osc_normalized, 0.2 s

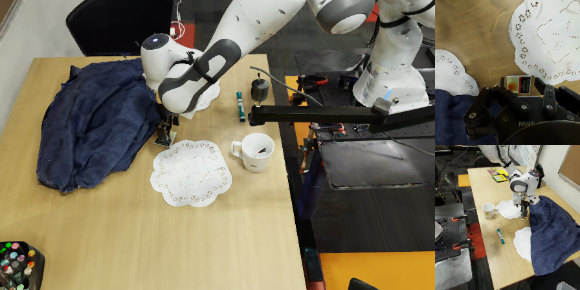R 640 47 35, -3 0 -100, 33 94 -1, 72. Camera 543 844 951, -4 -63 -78, -100 6 0

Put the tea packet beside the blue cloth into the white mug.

[-0.008, 0.002, -0.044, 0.003, -0.001, -0.006, -0.72]
